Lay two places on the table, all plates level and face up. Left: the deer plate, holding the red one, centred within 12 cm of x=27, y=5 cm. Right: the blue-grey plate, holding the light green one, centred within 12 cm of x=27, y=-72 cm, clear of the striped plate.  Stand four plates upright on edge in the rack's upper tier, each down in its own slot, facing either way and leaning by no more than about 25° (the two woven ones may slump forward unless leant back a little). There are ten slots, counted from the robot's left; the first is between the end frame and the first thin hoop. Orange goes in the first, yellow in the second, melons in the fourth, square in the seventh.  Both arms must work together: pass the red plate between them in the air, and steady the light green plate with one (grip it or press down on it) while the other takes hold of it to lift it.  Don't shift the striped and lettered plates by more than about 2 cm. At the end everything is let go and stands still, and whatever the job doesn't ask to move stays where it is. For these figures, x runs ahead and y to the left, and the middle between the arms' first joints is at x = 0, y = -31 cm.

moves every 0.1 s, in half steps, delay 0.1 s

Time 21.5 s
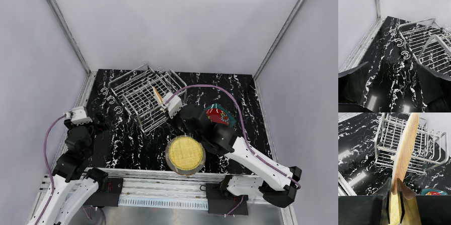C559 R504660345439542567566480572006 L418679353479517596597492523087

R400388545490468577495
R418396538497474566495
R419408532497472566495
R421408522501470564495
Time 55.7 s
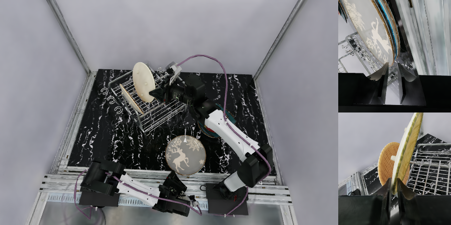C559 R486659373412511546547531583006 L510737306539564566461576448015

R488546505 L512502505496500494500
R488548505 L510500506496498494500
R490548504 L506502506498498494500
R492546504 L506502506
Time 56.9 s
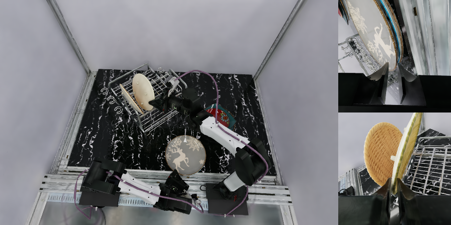C559 R484677372411508545545530584006 L513737307541564565465577447015

R492548498509502486495 L496502500
R492542498513502481495 L496502500
R490540496515502473495 L496502500
R490538494517502469495 L496502500
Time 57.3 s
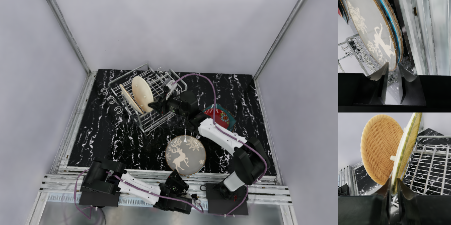C559 R483679372411509545546523586006 L513737307541564565465577447015

R490536492516502465495 L496502500
R490534492514502463495 L496502500
R492528492512502465495 L496502500
R494524492512502465495
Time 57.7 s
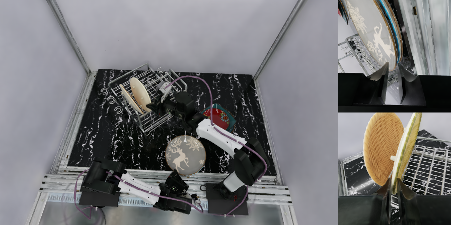C559 R480680371413514547548508587006 L513738307541564565465577447015

R498518494507502472495
R500514498505502478495
R502510500503502482495
R502506502501502486495
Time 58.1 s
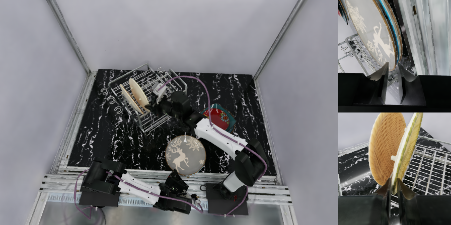C559 R479679370415520548549499587006 L512738307541564565465577447015

R502508502501502488495
R502508502502502490495
R502508502502500492495
R502508504502500492495
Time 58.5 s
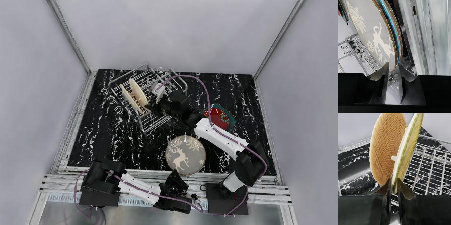C559 R479679370416523549549497587006 L512738307541564565465577447015

R502508504500500494495
R502510504500500494495
R500510502
R500508502
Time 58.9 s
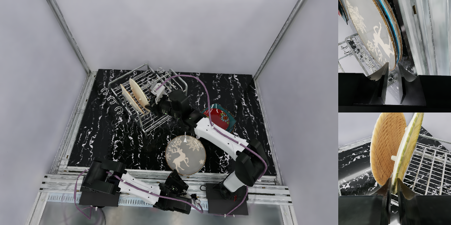C559 R479678370416524548549497587006 L512738307541564565464577447015

R500508502
R500508502
R500508502
R500508502
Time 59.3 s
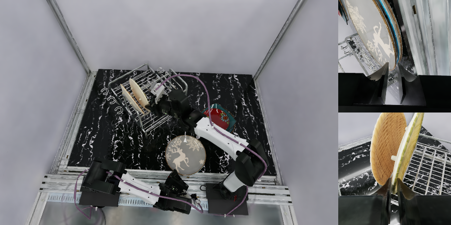C559 R479678370416524548549496587006 L512738307541564565464577447015

R500508502
R500508502500502498517 L502504506
R500506502500502498517 L505510512
R500508502500502498515 L509514516
R498506496 L515516521
R496502492494498504500 L517514517
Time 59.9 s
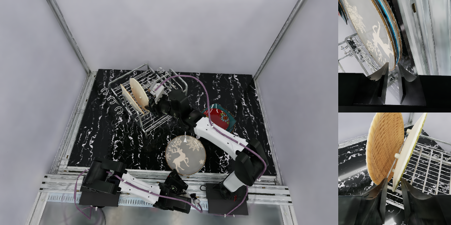C559 R480679371417525550550492586022 L512739308540564565463577447015

R496502492494498504500 L517514513
R498502492494498504500 L519512511
R498502492494498502500 L517512513
R498502494 L517512515
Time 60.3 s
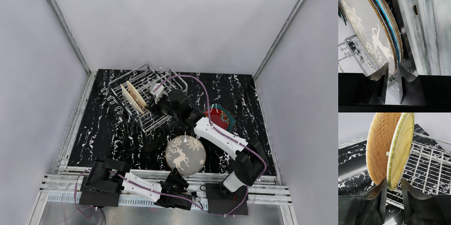C559 R480679371417525550550493586022 L513740310540564566463577448015

R498502496 L519512517
R498502496 L519512517
L519512517496498496484
L517512515496498494484
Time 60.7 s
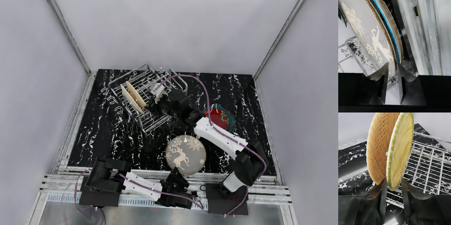C559 R479679371417525550551495586022 L514741311540564565462576448012

L515508513498496494491
L515506511496496492495
L513506511496496492495
L512504509496496494495
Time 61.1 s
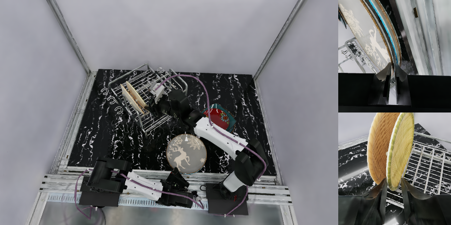C559 R479679370417525550550495586022 L514741311540564565461576449006

L508504508496496494495
L506504502496498496495
L504504500
L502504498
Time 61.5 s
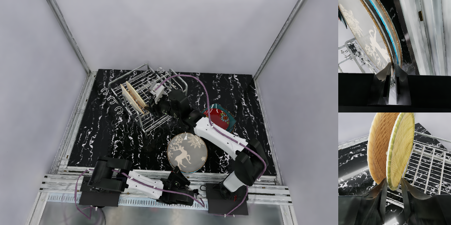C559 R479679370417525549550495586022 L516742313541564565463577448006

L500502496
hold
L500480498506498494495
L500460498516498489495
L502436498523498483495
L502412498529498479495
L500414500529498479495
L498418504527498481495
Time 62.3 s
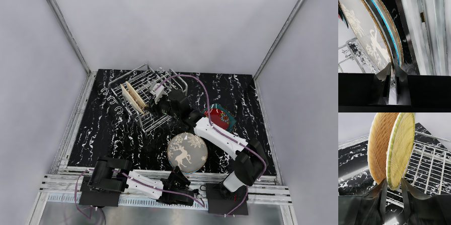C559 R479680370417526549550495587022 L516741313542562566465579449005

L496426504523498485496
L496432502523498487496
L496432502523498489496
L496434504523498489496
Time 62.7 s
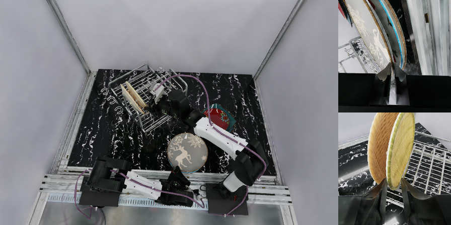C559 R479680370417526549550495587022 L516739313544560567467580450004

L496436506522498489496
L496448506520498491496
L498458510520496495496
L499466514518494495496
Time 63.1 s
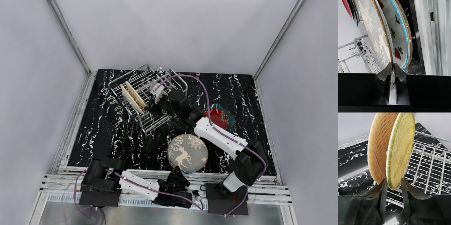C559 R479680370417526549550495587022 L516735311547557568469582452005

L499474516516492497496
L499478514514492495496
L501482512510494496496
L502486508508496496496
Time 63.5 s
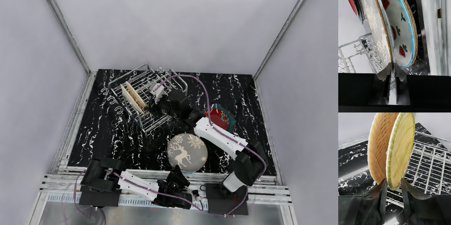C559 R479680370417526549550495587022 L516732313546553571469585456005

L504490504
L504494502
L506498500
L506500498
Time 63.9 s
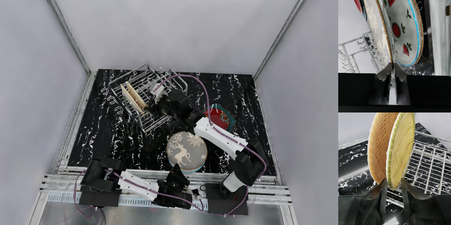C559 R479680370417526549550495587022 L515731313546550573471586459005

L504500498
hold
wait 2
L479486487494494498496
L455470476490486498496
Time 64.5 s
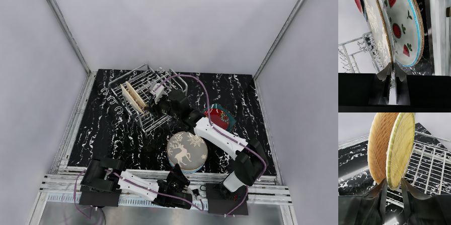C559 R479680370417526549550495587022 L516731313546550573471586459005

L445462473488484497496
R512496493 L430454467488480497496
R521494487 L418454468488474497496
R531492481 L404460470488470503496
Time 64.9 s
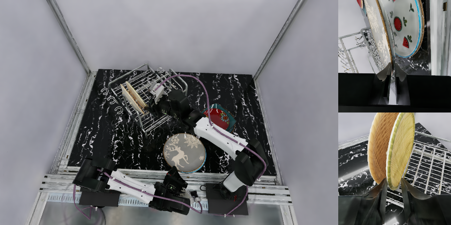C559 R479680370417526549550495587022 L511725308545553572477585452005

R547492476502500498500 L394464469486466505496
R559492469502502496500 L385466471486464507496
R563492467504502494500 L381468474486462507496
R577506470505504486500 L373482476484456509496
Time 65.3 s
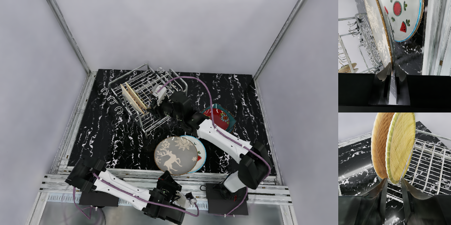C559 R483679367417526549550495587022 L502718301539557573488581443005

R587524470507506476500 L365494476482452511496
R579534476505506476500 L377506484485456515496
R581546478507508470500 L370524494485456519496
R585554482508510464500 L366534504487454519496
